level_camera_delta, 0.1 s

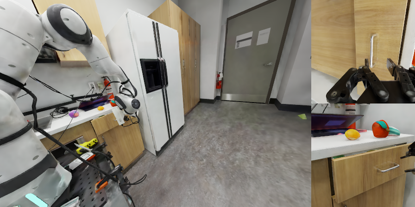R -377 323 756, -64 48 60, -35 -88 32, 45. Camera 452, -5 31 95, 99 15 0

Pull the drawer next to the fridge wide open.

R476525521498500498499
